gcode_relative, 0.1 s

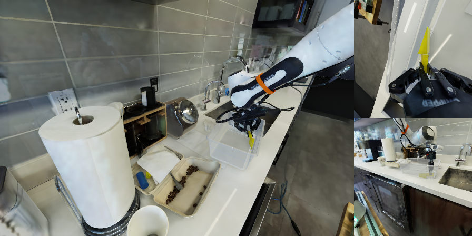R 526 -177 198, -31 -25 -92, 72 57 -40, 14. Camera 252 525 635, 70 -53 -47, -59 -80 2

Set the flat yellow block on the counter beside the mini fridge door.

G91 G1 X8.6 Y6.4 Z24.2 A0.0 B0.0 C0.0 S0.0
